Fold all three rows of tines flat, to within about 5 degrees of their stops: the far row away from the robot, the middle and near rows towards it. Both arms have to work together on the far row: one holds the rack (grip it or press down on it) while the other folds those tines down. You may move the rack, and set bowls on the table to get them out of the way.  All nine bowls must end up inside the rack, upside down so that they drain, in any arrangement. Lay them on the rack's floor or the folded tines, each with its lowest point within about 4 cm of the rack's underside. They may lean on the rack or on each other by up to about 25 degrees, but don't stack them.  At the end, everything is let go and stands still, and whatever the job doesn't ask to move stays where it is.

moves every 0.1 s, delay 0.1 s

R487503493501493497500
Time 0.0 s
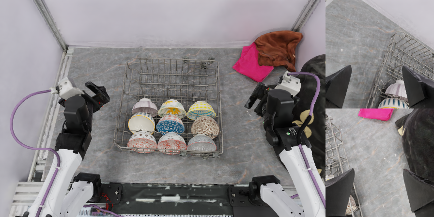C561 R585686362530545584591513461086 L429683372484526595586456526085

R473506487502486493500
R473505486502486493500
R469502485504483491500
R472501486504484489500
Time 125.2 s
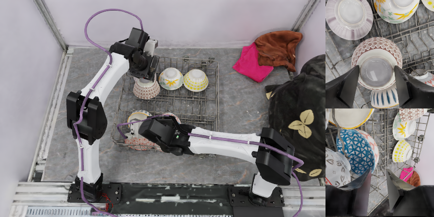C561 R498707352478563575511426566028 L479703403527587541591491460059

R507503498498503498500 L501498498
R507503498498502497500 L501498498
R507503499499502497500 L501498499
R505503499 L501499499
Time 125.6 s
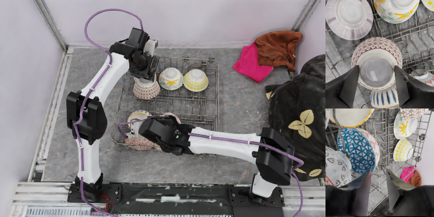C561 R499707351479564574512426567028 L479703403527587541591491460059

R504502500
R502501501
hold
R500499502
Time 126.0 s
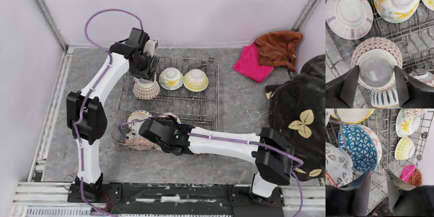C561 R500708351480565574511427567028 L479703403526587541591491460059

R500498502 L501498500
R500498501 L501498500
R500498501 L501498501
L500498501
L500498501
L501498500
R500503502503499499500 L503509498
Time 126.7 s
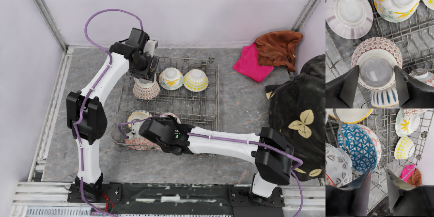C561 R500708351481565574511427567028 L479703403526587541591491460059

R501508503506498498500 L505519496
R500509503506498498500 L504530497
R502512502505498497500 L504535496
R502515506502499495500 L505530501504500499490
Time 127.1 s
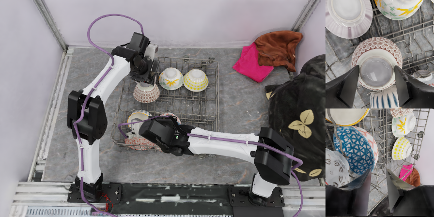C561 R499708353481561577512424564028 L479710401525589538591491461059

R501519510501501495500 L505527506505500499490
R501524515499502494500 L505521508506500499490
R500524520499503494500 L504518507505500499490
R498517519499503496500 L502516502
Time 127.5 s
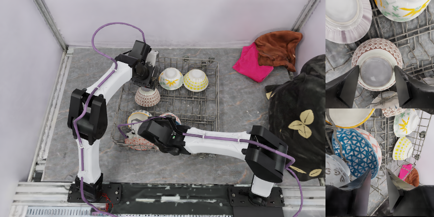C561 R500713355485562577509423563028 L480718402526588540591491460059

R495509517500502498500 L502512501
R495502510 L501510502502500500516
R496500505 L501510502502500500516
R498498502504499499472 L501507502502500500515
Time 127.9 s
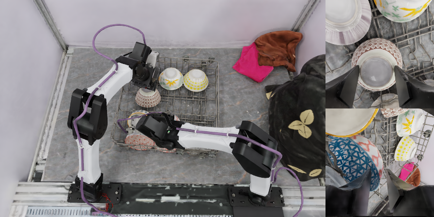C561 R500717360490563577509424564028 L480719402527587541591491460065

R498498501507499499472 L499506499
R498498500509498499482 L498491495
R499501497509498498495 L498475495
R501501497508498497495 L498473494
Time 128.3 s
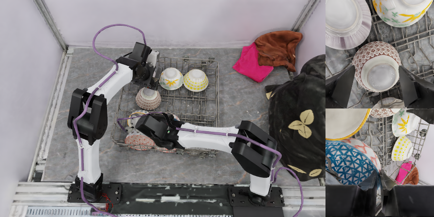C561 R500716361490560580510421561006 L481719403528586543591491460073

R499496494512499497495 L502462492497500496500
R498493493514499498495 L503460486494501493500
R500493492515499498495 L504462483492501491500
R501489491516499497495 L507456480491502487500
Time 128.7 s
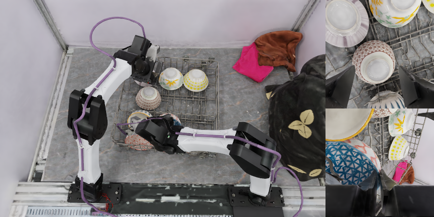C561 R499716361491554584509416554006 L482710404531585542590487459073

R501484491517499498495 L508455477489502483500
R502484492515500498495 L505460477488501484500
R502474494513500499495 L508453475487501480500
R503466495510500499495 L511449472486502477500
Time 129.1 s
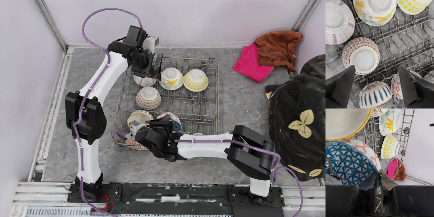C561 R499714359491543590506410544006 L485698401543583536587472459073

R503453497507500499495 L518447466485503474500
R503440499506500500495 L521448463484503472500
R503429499506499501495 L526456457483504473500
R504423498507498503495 L530459455485504473500
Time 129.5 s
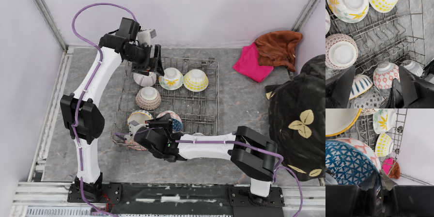C561 R499708359492541591504409541006 L490686396561574527578450462073

R507436497507497501495 L526465460488503478500
R511448495510493499495 L527469460488503478500
R512458495512489498495 L531470463489503477500
R512466494513488498495 L530476467490504479500
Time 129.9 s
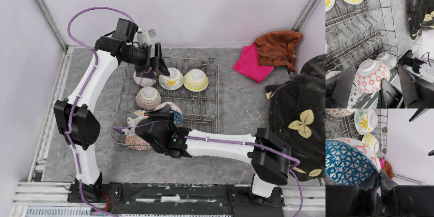C561 R499693360487536593504407537006 L496677387575563519566431469073

R511467494515484499495 L529476469491504480500
R508464494517479501495 L527474472493503480500
R507462494519475502495 L519479478495503485500
R506457493521473504495 L512483484497502489500
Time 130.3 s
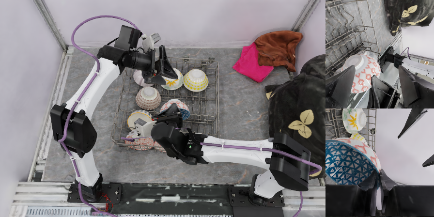C561 R505688358477527593494404527006 L504673379585551513553419475073

R504452494522472506495 L506486492499502493500
R504452494523471506495 L502493493499502496500
R505457491524470505495 L501496492498502497500
R506461488524469505495 L500497492498502498500
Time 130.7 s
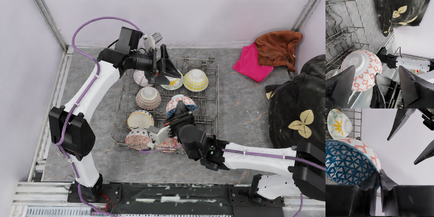C561 R510682358458514589490401511006 L506670378588546513548416475073

R501467487520475505495 L500498493
R499469485519476505495 L500497494
R498469484518477505495 L499498496
R501473483517477505495 L500500498
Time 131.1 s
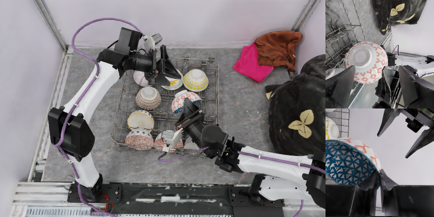C561 R514678358443505582488401497006 L507669376589545511546415476073

R503474484516480505495
R500473484516482506495 L500503500
R498474482515482506495 L500503500
R499475483515482506495 L500503500
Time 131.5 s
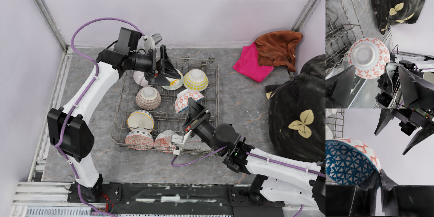C561 R517677357434500575488401489006 L506669376589544511546414475073

R502475482515483506495 L500502500
R500473483515485506495
R497474482513487506495
R495475483512489506495
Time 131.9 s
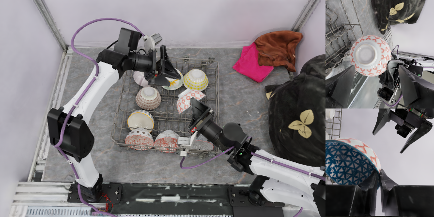C561 R519677357428497569490402485006 L506669376589544511546414476073

R496477484511491506495
R498478486511493506495
R499478487510494506495
R499479489509495506495
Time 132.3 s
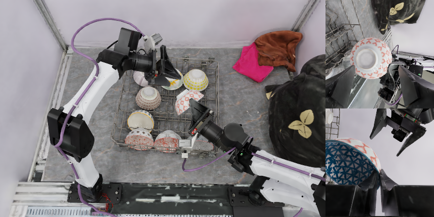C561 R518676355424495565491402482006 L506669376589544511546414476073

R500479492508497506495
R500484495506498505495
R500490498503499503495
R500496500
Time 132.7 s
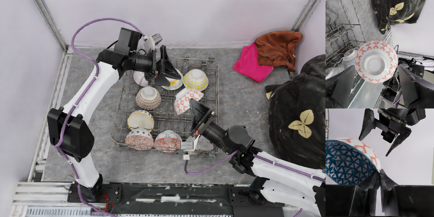C561 R517671353422487562496403475006 L506669376589544511546414476073

hold
hold
R501501502
R501501502
R501502501
R500502501
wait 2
L507507494497502501500
L512512488495503502500
L514514486493504502500
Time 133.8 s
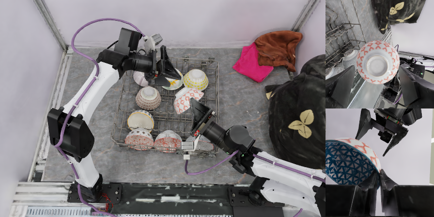C561 R517670353422486561497404474006 L507669375589545510546414476073

L513516487493503502500
L510515491494502502500
L506513496495501501500
L507511497496502501500
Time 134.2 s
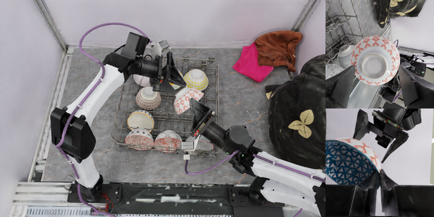C561 R517671353422486561496404474006 L511672370588546504546414478073

L507510498497502501500
L508511497497502501500
L507511497497502501500
L506511497497502501500
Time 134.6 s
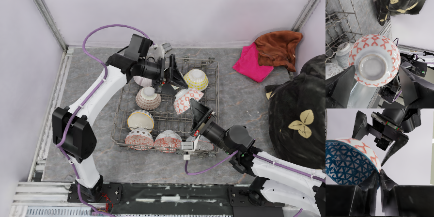C561 R517671353422487561496403474006 L513673368588547501546414479073

L505511499497502501500
L504510500
L503510501
L503509501498500501484
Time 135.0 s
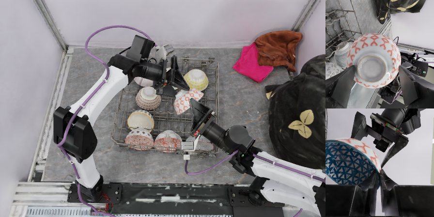C561 R517671353422487561496403474006 L514674367588547500546414479073

R500498500 L503508501498500501484
L503507500498501500488
L504504499498502499500
L504503498498502499500
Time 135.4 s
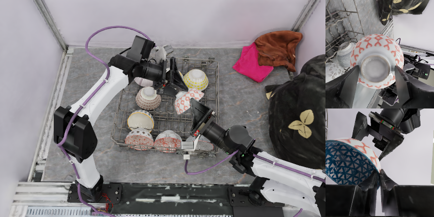C561 R518671353423487562496403475006 L514676368587549501548415480059

R500498500 L503503498498502499500
R500496500 L503501498499502499488
R499495499 L502500498499502499488
R499495498 L502499497499502499489
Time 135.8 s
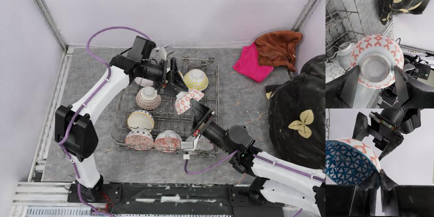C561 R518672354423488563495403476006 L514677368587549500548414481056

R498495498 L502499496499502499493
R499495498 L502499496500502500493
R499495498 L502499496500502500493
R498495498 L501499496500502500460
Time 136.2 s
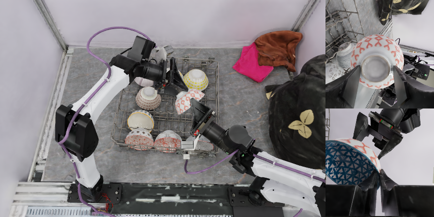C561 R518672354423488563495403476006 L514677368588548500548414481054

R498495498 L501499496
R498495498 L500498497
R499495498 L500497498
R499495498 L499497498
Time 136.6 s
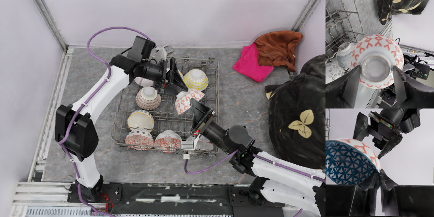C561 R518672354423488563495403476006 L514677368588548500547414481054

R499495498 L499497498
R499495498 L499497497
R499496498 L499498497
R499496498 L499498497
R499496499 L499498497
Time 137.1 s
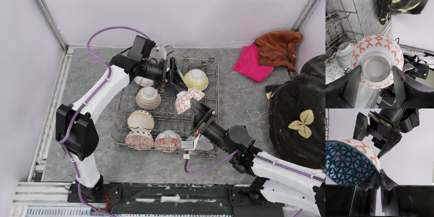C561 R518672354423488563496403476006 L514676369588548500547414481052

R499497499 L499499497
R498498499 L499499497
R498498498 L499500497
R498498498 L499500497
R499498499 L500500497
L500500497
L500500497
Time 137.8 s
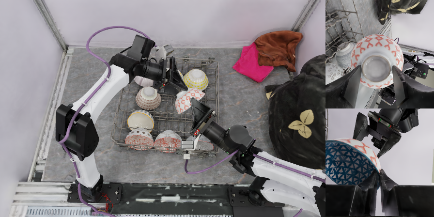C561 R518671354423487563496403475006 L514676369588548500547414482052

L500500497
L500500497
L500500497
R500499500501500500523 L500501497
R500499500501500500523 L500501497
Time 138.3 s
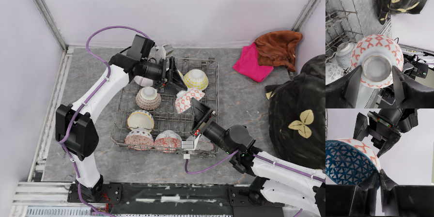C561 R518671354423487562496403475007 L514676369588548499547413482050

R500500501500501500521 L500501498
R503507505497504498500 L498498503
R504508506497504498500 L497497505503498500490
R504508506497504498500 L497497505502498500490
